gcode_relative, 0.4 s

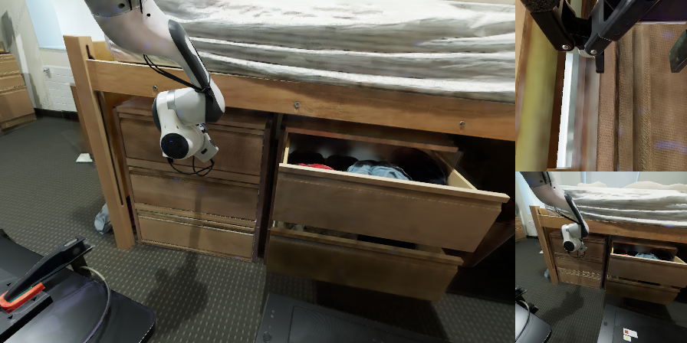R 824 43 -463, 92 34 -21, -20 -8 -98, 65. Camera 36 -457 -126, 83 29 -48, 37 -93 7

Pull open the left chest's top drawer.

G91 G1 X16.6 Y3.4 Z-0.2 A1.3 B-3.4 C-0.2 S65.2
